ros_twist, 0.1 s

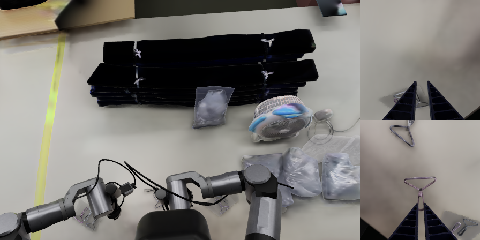R 245 -62 58, 0 -1 -100, 85 -52 1, 11. L 273 233 63, 6 0 -100, -86 -52 -5, 21. Camera 50 -44 1299, 44 -2 -90, -8 -100 -1

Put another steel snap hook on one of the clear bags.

right_twist: {linear: {x: -0.005, y: -0.140, z: 0.000}, angular: {x: -0.02, y: -0.01, z: -0.50}}
right_gripper: {position: 0.000}
left_twist: {linear: {x: 0.073, y: -0.147, z: -0.009}, angular: {x: -0.06, y: 0.05, z: -0.63}}
left_gripper: {position: 0.021}
